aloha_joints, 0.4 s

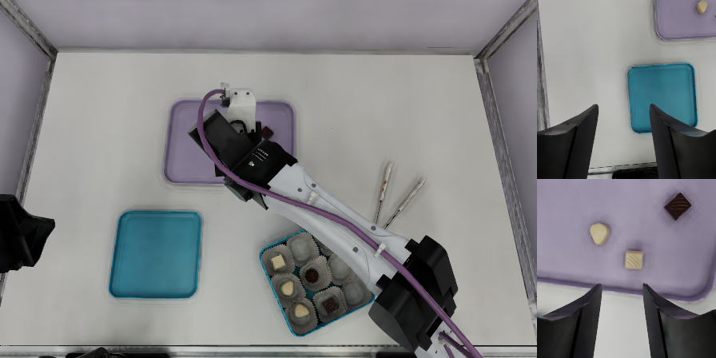R joints 47 132 117 -42 22 36, 410 72 101, 62 13 -78, 10 -99 -8, 41. L joints 23 57 72 -60 21 19, 243 352 276, 75 -7 -66, -9 -100 1, 50. Camera 145 11 760, 32 0 -95, 0 -100 0
[0.408, 0.992, 1.251, -1.042, 0.361, 0.333, 0.58, 0.816, 2.306, 2.039, -0.732, 0.387, 0.632, 0.47]

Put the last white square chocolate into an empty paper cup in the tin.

[0.408, 0.992, 1.251, -1.042, 0.361, 0.333, 0.58, 0.795, 2.405, 2.105, -0.735, 0.402, 0.636, 0.47]
